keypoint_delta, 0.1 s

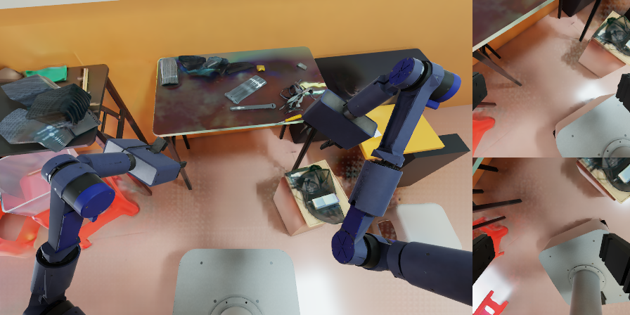R 224 540 371, -25 95 16, 82 30 -48, 67. L -184 540 309, 32 78 53, 85 0 -52, 82. Base. Head 0 60. Camera 751, 0 87 50, 100 0 0

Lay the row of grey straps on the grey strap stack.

R500500500503501498496499502 L500500500500500500500500500 B510503496
